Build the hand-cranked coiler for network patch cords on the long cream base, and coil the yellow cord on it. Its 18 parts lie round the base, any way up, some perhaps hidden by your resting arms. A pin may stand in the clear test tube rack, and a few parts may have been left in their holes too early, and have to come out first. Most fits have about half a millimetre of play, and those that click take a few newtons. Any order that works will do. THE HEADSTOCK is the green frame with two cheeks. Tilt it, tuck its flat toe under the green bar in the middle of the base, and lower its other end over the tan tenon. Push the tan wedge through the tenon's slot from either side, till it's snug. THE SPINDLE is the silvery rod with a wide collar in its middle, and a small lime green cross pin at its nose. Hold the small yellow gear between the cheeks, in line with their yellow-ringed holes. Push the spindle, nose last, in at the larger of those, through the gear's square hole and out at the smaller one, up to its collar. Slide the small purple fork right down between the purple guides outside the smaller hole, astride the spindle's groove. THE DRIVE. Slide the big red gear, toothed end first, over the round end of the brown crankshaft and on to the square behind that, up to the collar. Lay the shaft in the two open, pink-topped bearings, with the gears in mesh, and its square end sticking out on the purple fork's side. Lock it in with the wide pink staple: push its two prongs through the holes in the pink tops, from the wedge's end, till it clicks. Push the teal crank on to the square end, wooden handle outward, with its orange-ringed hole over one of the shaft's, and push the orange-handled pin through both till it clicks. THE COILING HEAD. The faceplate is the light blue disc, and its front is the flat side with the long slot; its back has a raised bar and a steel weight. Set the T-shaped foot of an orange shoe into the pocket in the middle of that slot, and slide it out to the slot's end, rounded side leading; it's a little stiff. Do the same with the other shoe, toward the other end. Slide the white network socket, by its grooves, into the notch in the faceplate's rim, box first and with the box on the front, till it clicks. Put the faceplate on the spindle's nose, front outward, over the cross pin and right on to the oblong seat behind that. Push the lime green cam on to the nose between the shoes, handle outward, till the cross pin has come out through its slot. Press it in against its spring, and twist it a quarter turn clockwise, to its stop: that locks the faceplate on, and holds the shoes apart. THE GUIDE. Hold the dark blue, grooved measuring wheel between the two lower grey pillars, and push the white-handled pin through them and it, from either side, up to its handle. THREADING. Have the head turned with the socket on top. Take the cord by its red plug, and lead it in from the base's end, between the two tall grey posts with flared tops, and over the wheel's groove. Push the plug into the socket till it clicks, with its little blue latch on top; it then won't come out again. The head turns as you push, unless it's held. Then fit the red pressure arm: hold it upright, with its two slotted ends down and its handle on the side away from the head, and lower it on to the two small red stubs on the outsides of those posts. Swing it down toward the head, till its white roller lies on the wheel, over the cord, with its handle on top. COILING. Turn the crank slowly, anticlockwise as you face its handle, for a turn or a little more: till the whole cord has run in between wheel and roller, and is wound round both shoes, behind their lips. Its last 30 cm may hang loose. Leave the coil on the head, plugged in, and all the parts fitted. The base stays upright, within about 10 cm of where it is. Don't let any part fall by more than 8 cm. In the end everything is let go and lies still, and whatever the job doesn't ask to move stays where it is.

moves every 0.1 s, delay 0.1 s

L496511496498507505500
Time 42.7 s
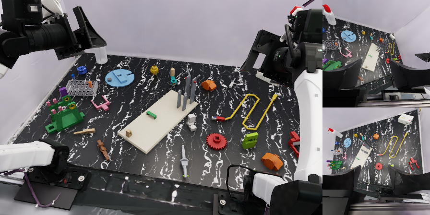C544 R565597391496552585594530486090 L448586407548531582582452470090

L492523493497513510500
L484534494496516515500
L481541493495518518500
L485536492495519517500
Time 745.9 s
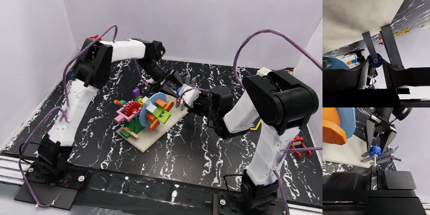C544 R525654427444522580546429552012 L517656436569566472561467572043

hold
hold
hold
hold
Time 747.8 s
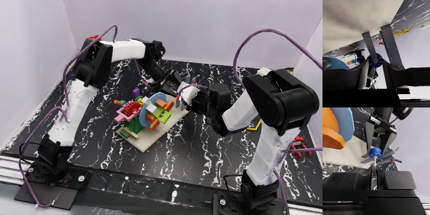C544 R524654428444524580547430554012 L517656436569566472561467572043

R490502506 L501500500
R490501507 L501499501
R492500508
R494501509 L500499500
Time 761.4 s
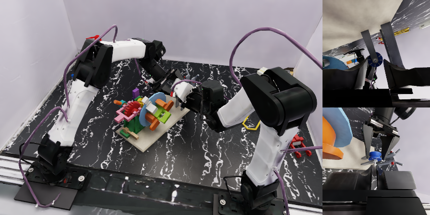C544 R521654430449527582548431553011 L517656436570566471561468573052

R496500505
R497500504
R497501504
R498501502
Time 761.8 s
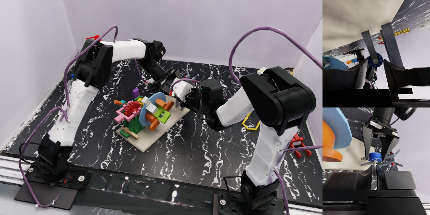C544 R520654431449528581548431554011 L517656436570566471561468573052

R499501502
R499501502
R499501502
R499500502
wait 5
R500500501500500500522
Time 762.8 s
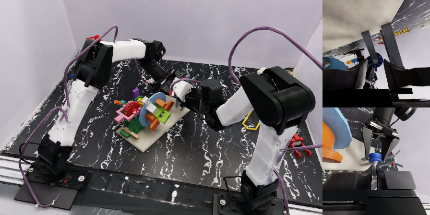C544 R520654431449528581548431554011 L517656436570566471561468573052

R500500500500500500522
R500500499500500500520
R502505496
R502508495497500499500
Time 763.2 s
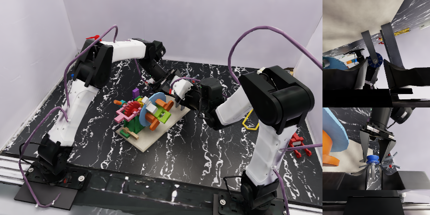C544 R519652432448524582549430552033 L517656436570566471561468573052

R502509494496500498500
R502510494496500498500
R502510494496500498500
R503510495496500498500
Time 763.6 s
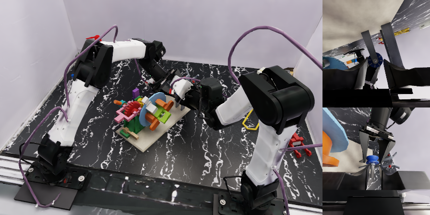C544 R519652432448524582549430552033 L517656436570566471561468573052

R502509495497500498500
R502507495
R502505496
R502504496
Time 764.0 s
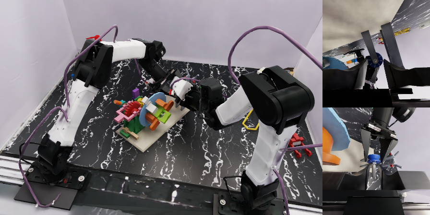C544 R520653432448527581548431554033 L517656436570566471561468573052

R501501498
hold
R500497500
R500496501
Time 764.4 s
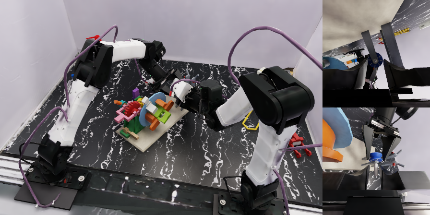C544 R520655431449529581548431555033 L517656436570566471561468573052

R500497500
R500497500
R500497500
R499497501
R499497501
R499498501
R499498501
R501499501500500500483
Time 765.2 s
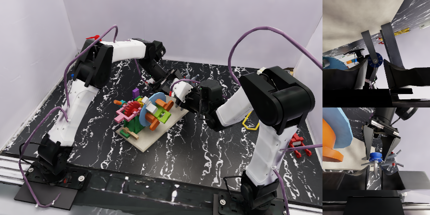C544 R520654431449528581548431554033 L517656436570566471561468573052

R502500502500500500483
R502500502500500500488
R502499502
R502499502
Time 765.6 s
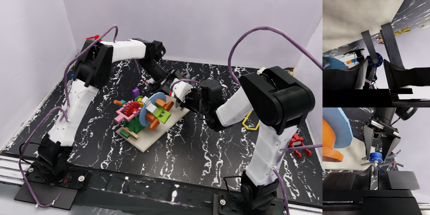C544 R520654431449528581548431554016 L517656436570566471561468573052

R502500502
R503500502
R502500502
R502500502
hold
R501500501500500500484
R500499501500500500484
R500501500499500500489
R500501500499500500489
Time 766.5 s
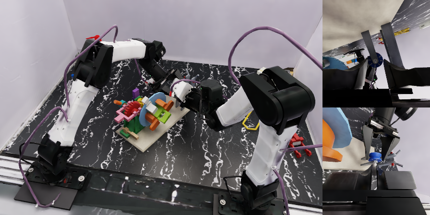C544 R520654431449528581547430554012 L517656436570566471561468573052

R500500500499500500489
hold
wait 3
R498501500
R497501500
